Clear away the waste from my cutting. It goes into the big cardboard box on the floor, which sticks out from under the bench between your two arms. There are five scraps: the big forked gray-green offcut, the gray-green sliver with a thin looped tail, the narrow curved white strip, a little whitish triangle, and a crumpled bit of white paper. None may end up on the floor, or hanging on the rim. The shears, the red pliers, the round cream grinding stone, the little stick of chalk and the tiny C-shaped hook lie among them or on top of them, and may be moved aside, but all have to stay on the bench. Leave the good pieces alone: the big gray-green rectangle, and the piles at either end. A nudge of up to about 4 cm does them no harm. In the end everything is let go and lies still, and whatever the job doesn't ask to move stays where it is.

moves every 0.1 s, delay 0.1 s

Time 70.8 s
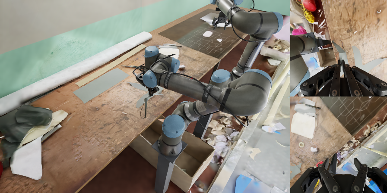C544 R663654619500600500600500507088 L513691454500600501445499584009

L571504509501532501491
L573505501501533501491
L573505494501533500491
L571504487501533500491
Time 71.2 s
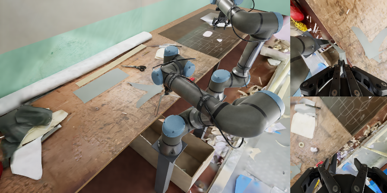C544 R663654619500600500600500507088 L540693456500600503483497599009

L568504481501533500491
L564504475501532500491
L558505471500531500491
L551504468501528500491
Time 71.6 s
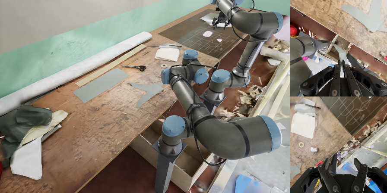C544 R663654619500600500600500507088 L564694449501600504524496597009

L544504467501526500491
L536504468501523500491
L529504471500520500491
L522503475500516500491
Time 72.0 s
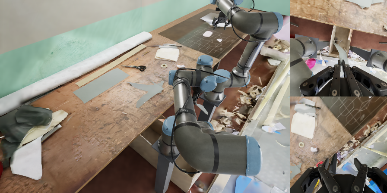C544 R663654619500600500600500507088 L580696437503600504554495584009

L515502481500512500491
L509501488500507500491
L504501494500503500491
L501500498
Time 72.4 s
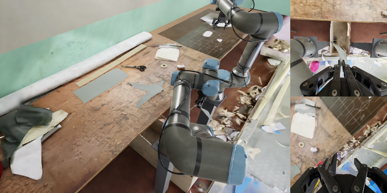C544 R663654619500600500600500507088 L585696431503600504565495576009

hold
hold
hold
L500501501
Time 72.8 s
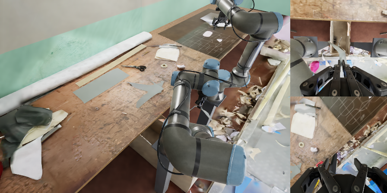C544 R663654619500600500600500507088 L585696430503600504565495576009

L501503505
L503506512499501500491
L504510518
L506514523499502501491
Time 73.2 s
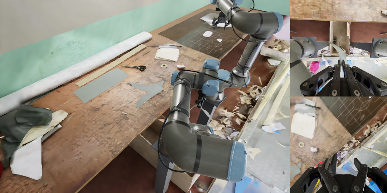C544 R663654619500600500600500507088 L586698434503600503566496575009

L507519528500502502491
L508525531499502503491
L509531533498502503491
L510536534498502503491
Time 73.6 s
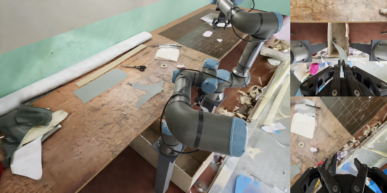C544 R663654619500600500600500507088 L589705443501600503568497574009

L512543534498503503491
L512549533499503503491
L512555530498503503491
L512560527498503503491
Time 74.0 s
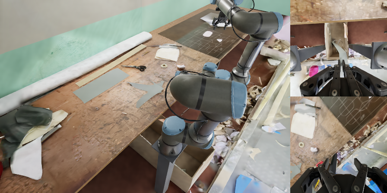C544 R663654619500600500600500507088 L593721456497600501570501571009

L512566522498503504491
L511571516499504504491
L508574509499504504491
L506576503498504504491
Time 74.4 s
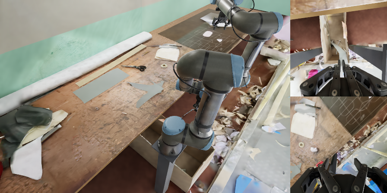C544 R663654619500600500600500507088 L597745464493600499573506568009

L504577496498504504491
L502577489498504504491
L499574483499503504491
L495572477498503504491
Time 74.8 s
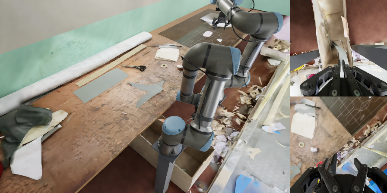C544 R663654619500600500600500507088 L599776461487599498576511564009

L492569472499503504491
L490565468499504503491
L488559465499504503491
L486553464498503503491
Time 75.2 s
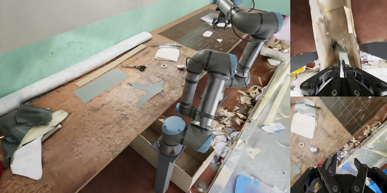C544 R663654619500600500600500507088 L596798452484599497578515561009

L484547464499503504491
L484540465499503503491
L484534466499503503491
L485528469499502502491
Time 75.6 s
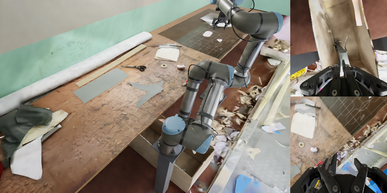C544 R663654619500600500600500507088 L590816438479598497580519557009

L487523473500502502491
L489517478
L491512484500501501491
L494507490
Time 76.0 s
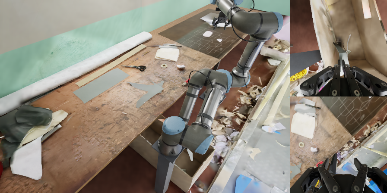C544 R663654619500600500600500507088 L586823430478597497580520556009

L497503495
L499501498
hold
hold
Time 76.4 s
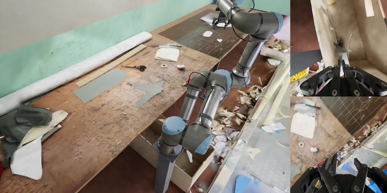C544 R663654619500600500600500507088 L585824429477597497580520556009

hold
L501504501
L503514504
L507530510
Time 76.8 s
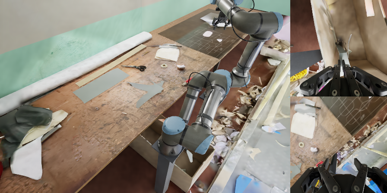C544 R663654619500600500600500507088 L585825429477597497581520556009

L510546514499500500491
L512560517
L513571518498500499491
L513581518
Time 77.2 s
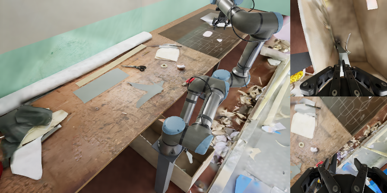C544 R663654619500600500600500507088 L589845435478597496581521555009

L513587517498500499491
L512591514
L510592509498500499491
L508592505
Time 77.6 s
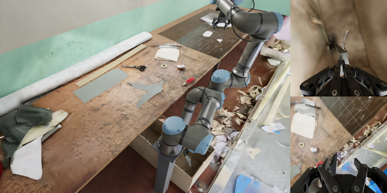C544 R663654619500600500600500507088 L594874441478598495581521555009

L505589501498500499491
L503583499
L501576495498499499491
L499567493
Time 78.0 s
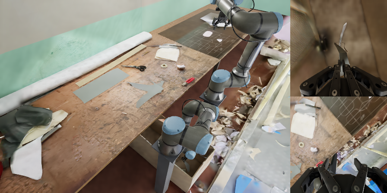C544 R663654619500600500600500507088 L596906441480598493581521555009

L498556491498499499491
L498545491
L498533493
L498520495
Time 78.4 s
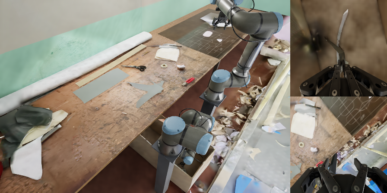C544 R663654619500600500600500507088 L595927438480598491581522555009

L500500500
L500500500
L500493499
hold
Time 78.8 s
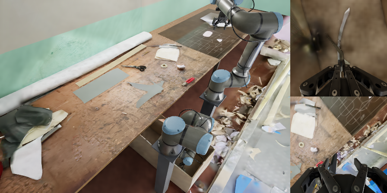C544 R663654619500600500600500507088 L594926438480598491581521555009

hold
hold
hold
hold
